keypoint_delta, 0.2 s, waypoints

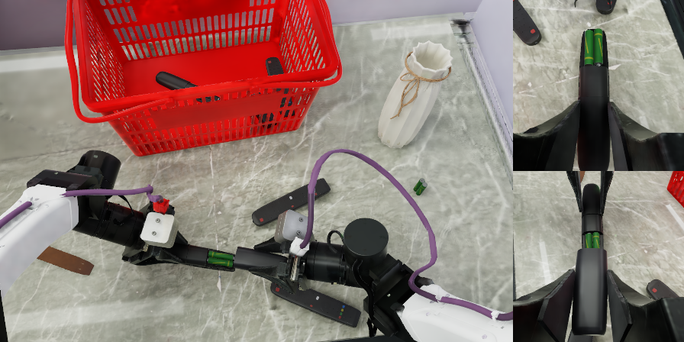R -2 748 213, -96 21 21, 21 -2 98, 34. L -134 783 238, 84 52 -14, -17 1 -99, 32. Camera 870, 0 90 44, 100 0 0

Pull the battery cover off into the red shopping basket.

R505445528515509558505511490 L500510498505500531495500469
